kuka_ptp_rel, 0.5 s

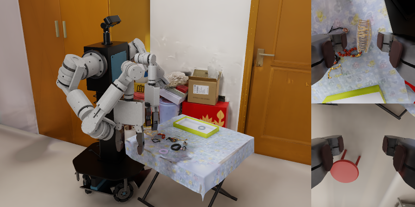R joints 152 -62 64 99 -117 139 -50, 353 -440 111, 0 -1 -100, 100 4 0, 101. L joints -130 -113 166 -104 -40 120 33, 315 -31 64, 3 -14 -99, -68 72 -12, 83. Camera 946 -1676 873, -32 88 -34, 94 34 0

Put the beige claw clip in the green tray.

L: PTP_REL {A1 6.30, A2 -0.60, A3 0.00, A4 1.06, A5 7.49, A6 0.55, A7 4.95}
L: GRIP(82.9)
